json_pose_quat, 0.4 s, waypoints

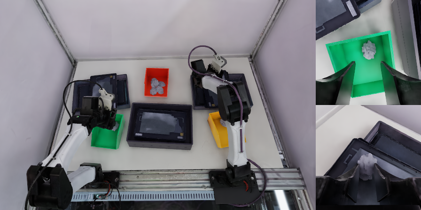R 528 -318 77, 49 -81 -32, -84 -54 8, 29. L 259 265 96, 56 -20 -80, -34 -94 0, 52. Camera -174 -1 953, 52 3 -85, -1 -100 -3
{"right": {"position": [0.528, -0.318, 0.077], "rotation": [0.307, 0.723, -0.368, 0.498], "gripper": 0.029}, "left": {"position": [0.259, 0.265, 0.096], "rotation": [0.053, 0.935, -0.163, 0.310], "gripper": 0.052}}

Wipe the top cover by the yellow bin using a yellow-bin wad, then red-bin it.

{"right": {"position": [0.477, -0.311, 0.079], "rotation": [0.266, 0.729, -0.375, 0.507], "gripper": 0.012}, "left": {"position": [0.261, 0.264, 0.096], "rotation": [0.055, 0.934, -0.161, 0.315], "gripper": 0.053}}
